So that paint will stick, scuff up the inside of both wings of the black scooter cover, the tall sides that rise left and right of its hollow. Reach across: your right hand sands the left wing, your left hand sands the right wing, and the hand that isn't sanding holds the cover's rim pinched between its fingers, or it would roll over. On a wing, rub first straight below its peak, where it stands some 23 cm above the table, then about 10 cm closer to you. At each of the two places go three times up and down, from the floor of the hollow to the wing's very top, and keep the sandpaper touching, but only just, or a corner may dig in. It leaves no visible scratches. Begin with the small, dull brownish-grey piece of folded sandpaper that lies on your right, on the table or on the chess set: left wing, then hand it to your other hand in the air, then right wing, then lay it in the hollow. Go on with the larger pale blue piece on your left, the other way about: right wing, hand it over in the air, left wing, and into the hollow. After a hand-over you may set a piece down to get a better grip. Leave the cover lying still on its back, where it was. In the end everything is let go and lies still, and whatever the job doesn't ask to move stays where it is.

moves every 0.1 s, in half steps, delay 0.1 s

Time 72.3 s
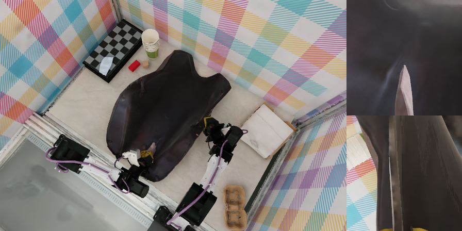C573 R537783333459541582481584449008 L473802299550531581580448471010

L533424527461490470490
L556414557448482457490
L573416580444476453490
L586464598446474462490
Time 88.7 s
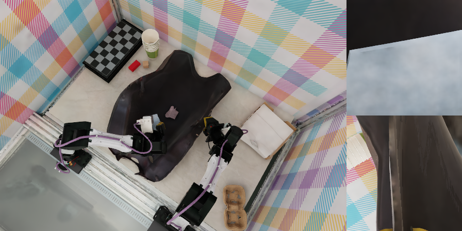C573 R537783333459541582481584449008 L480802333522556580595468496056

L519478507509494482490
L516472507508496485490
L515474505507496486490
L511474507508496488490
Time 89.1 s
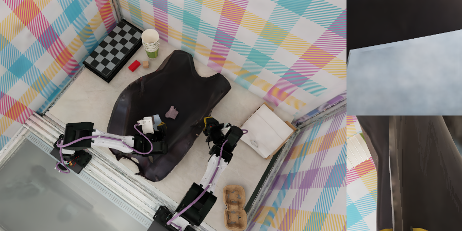C573 R537783333459541582481584449008 L481803333524555580593464496056

L508476506508496491490
L505476506506496492490
L504478505506496495490
L504482505505496496490
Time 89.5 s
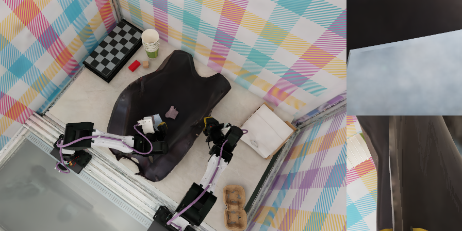C573 R537783333459541582481584449008 L482802333525553581592462496056

L504484502
L506486500
L504490499
L503494497
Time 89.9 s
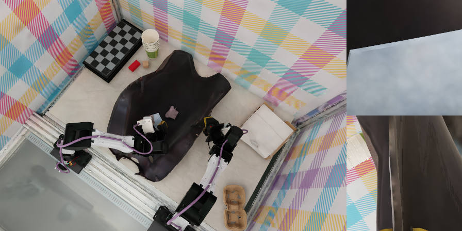C573 R537783333459541582481584449008 L483801334525551582592460497056

hold
hold
hold
hold
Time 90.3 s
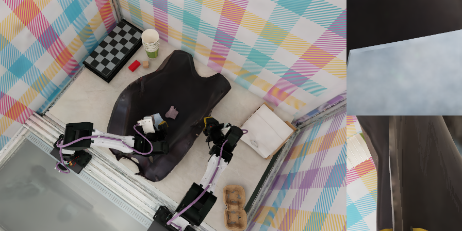C573 R537783333459541582481584449008 L483800334525551582591459497056

hold
hold
hold
hold
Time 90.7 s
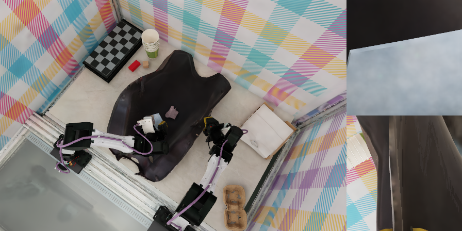C573 R537783333459541582481584449008 L483800334525551582592460497056

L515504490501506492490
L527506480501510483490
L555478463501514476490
L575452452501516473490
L572408455501516470490
L566372460501514467490
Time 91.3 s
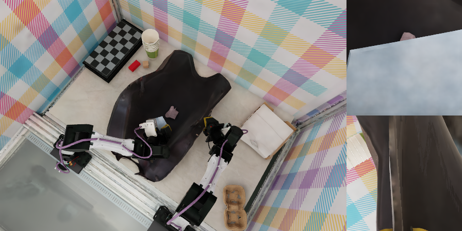C573 R537783333459541582481584449008 L491794328535547581586450492056

L553364463501516467490
L549350459497516463490
L547340457497518456490
L547344463495516454490
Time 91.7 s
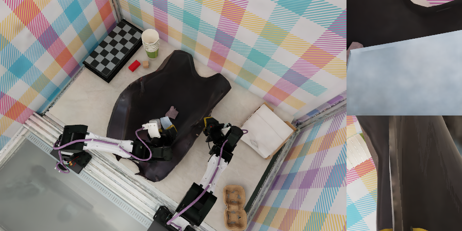C573 R537783333459541582481584449008 L497778324543541581580441487056

L544366468495516457490
L544384468496516459490
L538420468495518463490
L534444466493522467490
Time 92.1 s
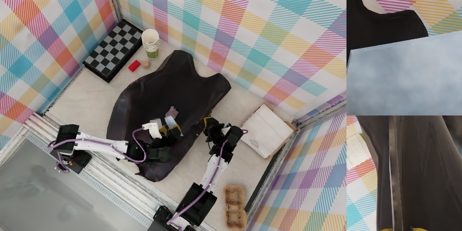C573 R537783333459541582481584449008 L502765319553533578569429484056

L539452469494516474490
L542458469496508480490
L524478488497506500490
L507508505498506520490
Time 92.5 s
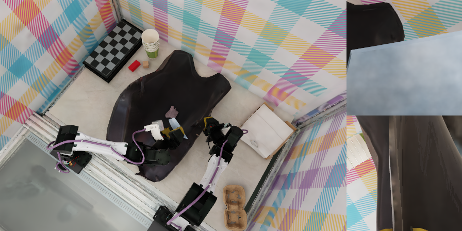C573 R537783333459541582481584449008 L507760316558530576561423483056

L474568525501502541490
L455608533500498550490
L453626537499494535490
L453640540497490524490
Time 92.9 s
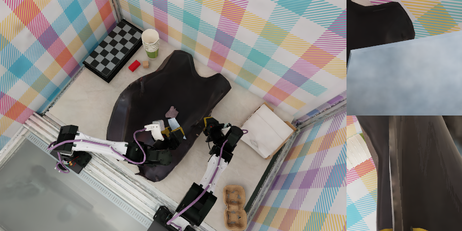C573 R537783333459541582481584449008 L504763317554535577570431482056

L456650538497490524490
L458658531496494532490
L454666529494496539490
L452662530493496538490
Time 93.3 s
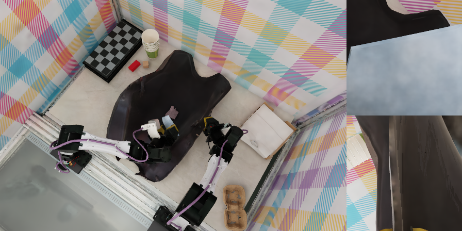C573 R537783333459541582482584449008 L496782324542539582578439489056

L443640532490496537490
L436624533487498537490
L436594536489496536490
L434570540490492535490
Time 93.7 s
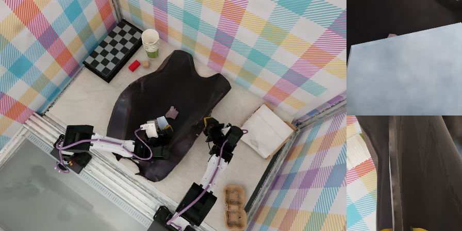C573 R537783333459541582482584449008 L489797328534546582587451492056

L475522516492500509490
L505486490494508490490
L542472467494514481490
L569456455495516475490
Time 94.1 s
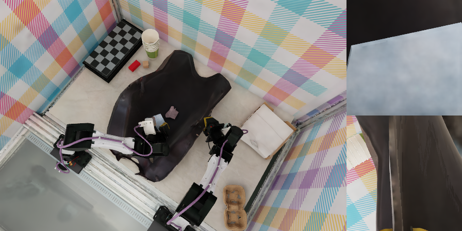C573 R537783333459541582482584449008 L486800332529550582590456495055

L572406452498516470490
L564366458503514466490
L550358463501514467490
L546344458499516462490
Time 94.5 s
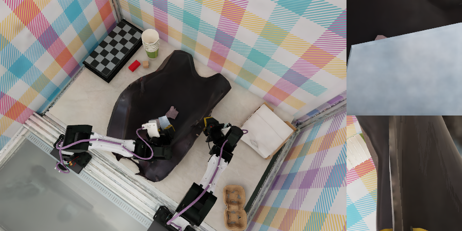C573 R537783333459541582482584449008 L493791327537545581585449490055

L547338460497516456490
L542346467497516456490
L544368471496516459490
L541386471496516459490
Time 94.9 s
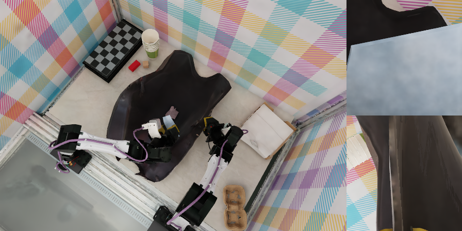C573 R537783333459541582482584449008 L499771322548538579575435486055

L538418468496518464490
L534442466493520467490
L541450468495514473490
L544456471495508478490
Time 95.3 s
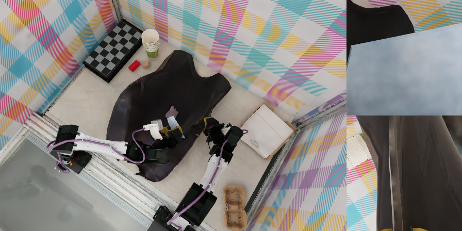C573 R537783333459541582482584449008 L504764318556532577565426483055

L525478489497506500490
L508508506498506520490
L474568525501502541490
L456608532500498550490
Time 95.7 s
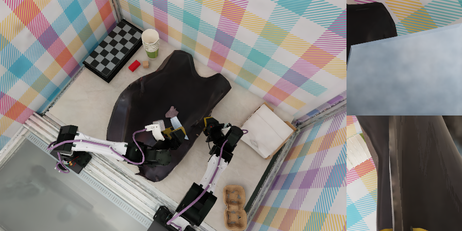C573 R537783333459541582482584449008 L506759316557532575565426482055

L454626536500494537490
L453642540498488525490
L457648539497488521490
L460656534495492528490
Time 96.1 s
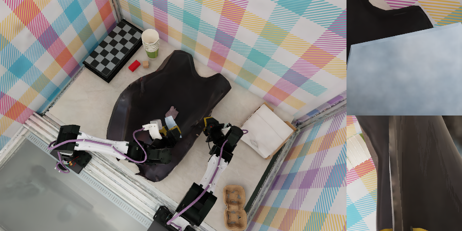C573 R537783333459541582482584449008 L500770321549536579572433486055

L455668533495496538490
L450676537495496544490
L442646534491496539490
L438616535487496534490
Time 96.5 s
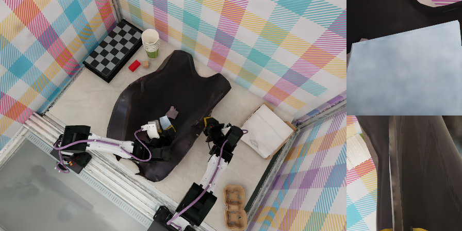C573 R537783333459541582481584449008 L493790326538542582583445490055

L439582536490494532490
L441556542495490528490
L458538531497492521490
L469534519497496515490
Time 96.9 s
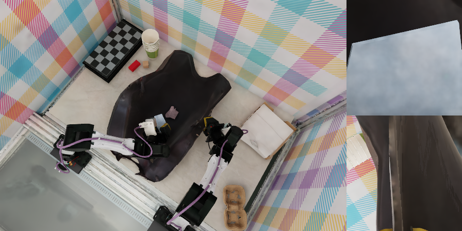C573 R537783333459541582481584449008 L486799331530548582589455494055

L477530509496498511490
L481528508496498508490
L482528507496498508490
L484528509496498508490
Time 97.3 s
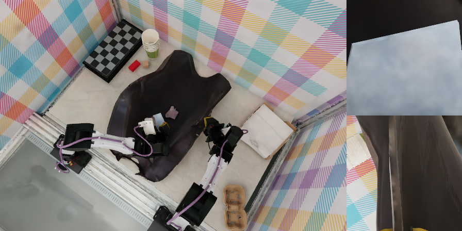C573 R537783333459541582481584449008 L485799332528549583590457495055

L485526507496500508490
L488522505497500505490
L496512501
L502502499
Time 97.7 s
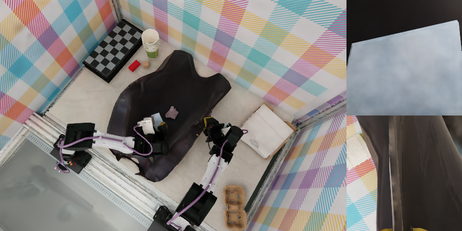C573 R537783333459541582481584449008 L483802333525551582591460496055

L504498499
L504498499
L503498500
hold
L523496493501504492490
L545496485501508483490
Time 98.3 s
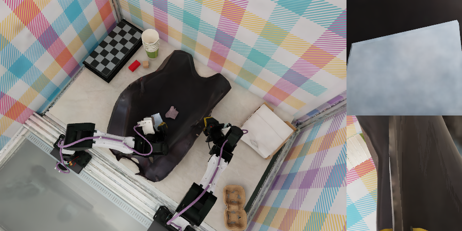C573 R537783333459541582481584449008 L483803333526551582591460496055

L573468469502512475490
L596434455501514467490
L596380450503514461490
L588340446505514456490
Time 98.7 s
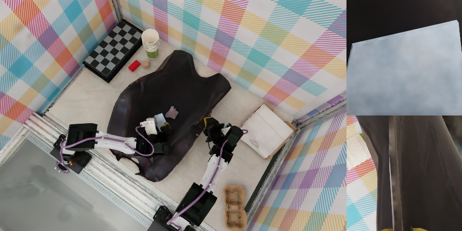C573 R537783333459541582481584449008 L489801332530548582589454494055

L570330446505516456490
L561320443502516453490
L557310446499516449490
L556308452499516446490
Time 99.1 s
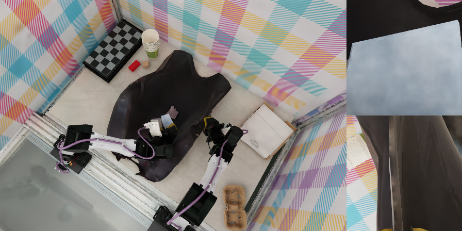C573 R537783333459541582481584449008 L496786327539542582583445489055

L553326455497516444490
L552342453496516446490
L551366452494518447490
L553376448492520447490
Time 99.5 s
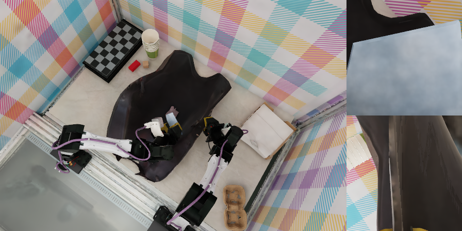C573 R538783333459541582481584449008 L502771324548534581573433485055

L554400443491516455490
L559412440492512460490
L537442460493510485490
L509488489496506511490
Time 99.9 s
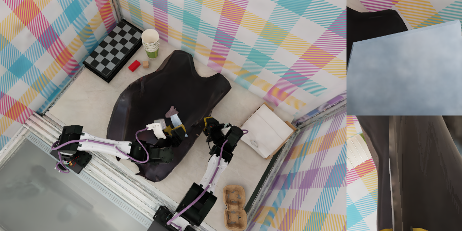C573 R538783333459541582481584449008 L508763319555529578564425483055

L476548515497500531490
L457582523498498541490
L451604531500492534490
L441632539502490533490
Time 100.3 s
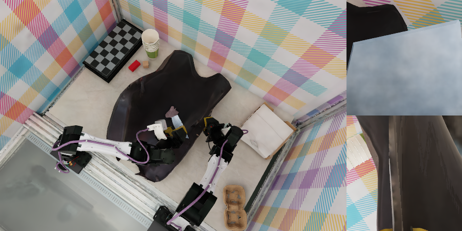C573 R538783333459541582481584449008 L507764319554532578566427485055

L443646532500490534490
L452646520499494535490
L460626518498494528490
L460612521497494524490
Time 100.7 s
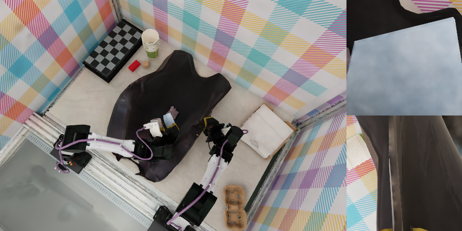C573 R538783333459541582481584449008 L497785327540539583579440490056

L450602524494496526490
L444592527489496528490
L455554530489494525490
L466520531494492524490
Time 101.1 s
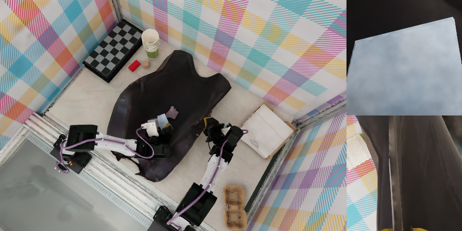C573 R538783333459541582481584449008 L489801331531547583588452494056

L457474492509498513490
L444440453521506506490
L438436424528512499490
L439432407533514493490
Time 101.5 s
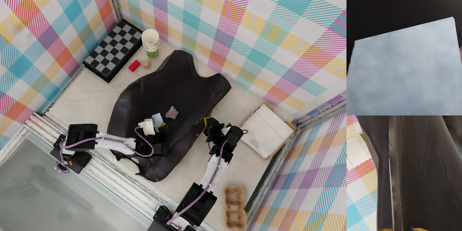C573 R538783333459541582481584449008 L481804331526548584592463493056

L446466412535514491490
L443506420537512495490
L481496440527508485490
L528472453515506471490
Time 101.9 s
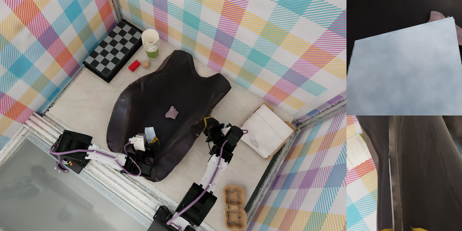C573 R537783333459541582481584449008 L473803315536537586591465477056

L553422463506506466490
L565380463503506463490
L569356460500508463490
L563338457496510461490
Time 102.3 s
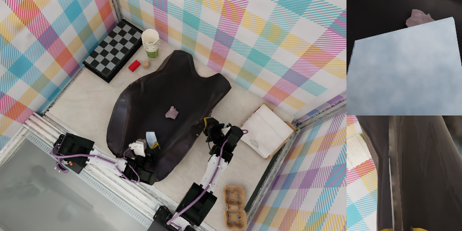C573 R538783333459541582481584449008 L478798310541531586588461472056

L553340455494512455490
L551348452491512450490
L544372452491512452490
L542386454490510454490
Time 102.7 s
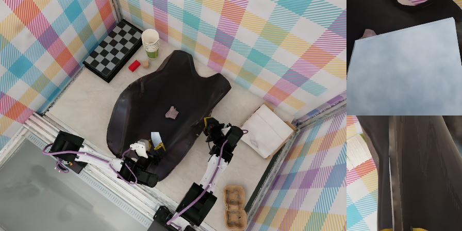C573 R538783333459541582481584449008 L484785306548527583581449470055

L543420461494506465490
L548446467496504474490
L524486488499502493490
L497530505502500512490
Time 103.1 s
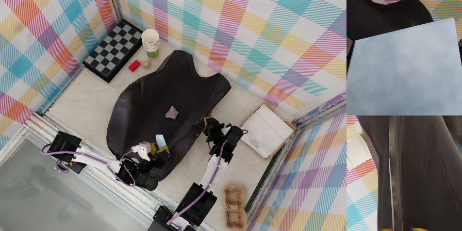C573 R538783333459541582481584449008 L490778301554524581572438469055

L471544519506498526490
L457548526509496532490
L443570532510494536490
L431592540510492539490
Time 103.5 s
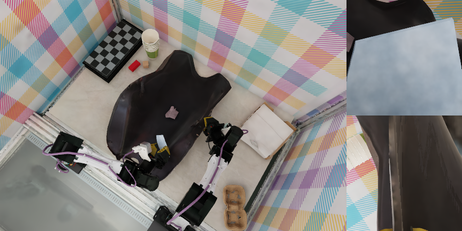C573 R538783333459541582481584449008 L487783303552526582576443469055

L440600538506490532490
L451606529503490529490
L448604528503492529490
L435612537504492536490
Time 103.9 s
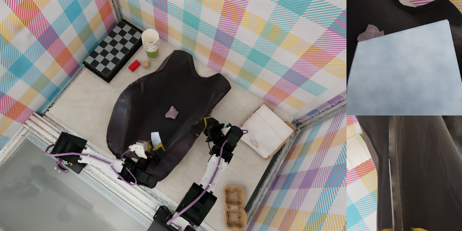C573 R538783333460541582481584449008 L482791307545524586579444474056

L429602540505494546490
L442560534504494536490
L470512517501496517490
L482498510502498509490
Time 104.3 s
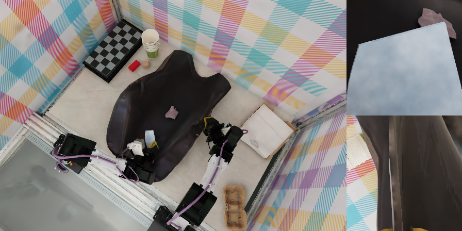C573 R537783333459541582481584449008 L473805312538532587589462475056

L488494505
L490492503
L491492502
L493492504
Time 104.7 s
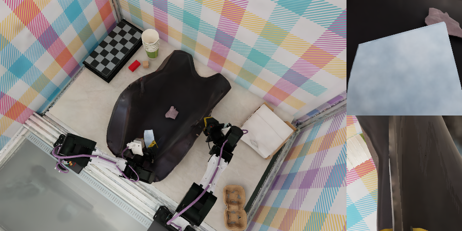C573 R537783333459541582481584449008 L472805313536532587590465475056

L494492502
L496492501
L498490501
L500490500
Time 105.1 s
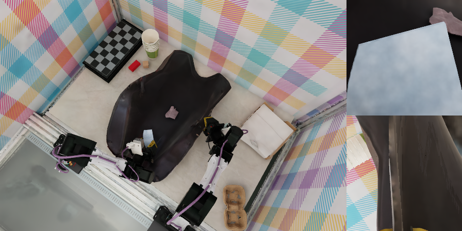C573 R537783333459541582481584449008 L471806313536532588591467475056

L500490500
L503490500
L503492500
L503496500
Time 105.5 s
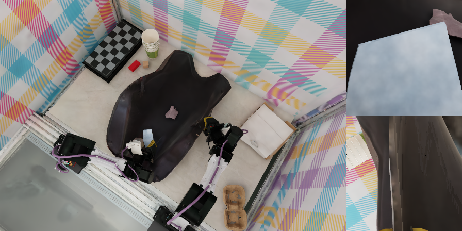C573 R537783333459541582481584449008 L471805313536532588591466475056

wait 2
L532490494497500490490
L563482488496502480490
L580444471494506474490
L587412457494510474490
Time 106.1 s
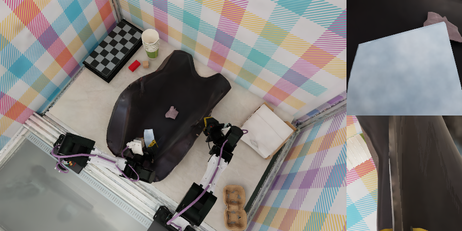C573 R537783333459541582481584449008 L476802312538532587588460476056

L572394458496514477490
L555384463499514480490
L549388459496514474490
L555394451494514465490
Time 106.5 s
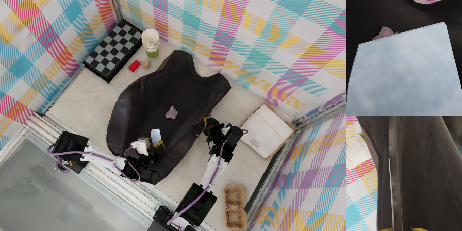C573 R537783333459541582481584449008 L483789310543530585584452474056

L552416450493514464490
L546428453493512467490
L553458458495510475490
L560482459499508483490
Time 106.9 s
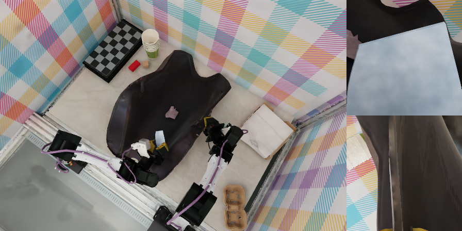C573 R537783333459541582481584449008 L488779305551526582575441471056

L534518482502504499490
L503558503506500516490
L477574517510496531490
L463578524512494539490
